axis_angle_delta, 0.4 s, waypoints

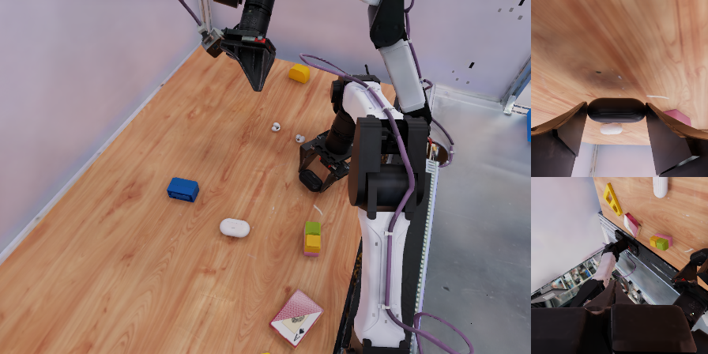R 353 -69 274, -5 81 -59, -14 -59 -80, 0. L 204 -77 38, 14 12 -98, -87 49 -6, 68. Camera 128 441 700, 22 -57 -79, -93 -37 0

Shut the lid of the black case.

right rotation: -0.04 0.77 -0.63 0.1
left position: -1.3 0.2 -1.9; rotation: 0.55 0.83 0.12 3.5; gripper: 8.3
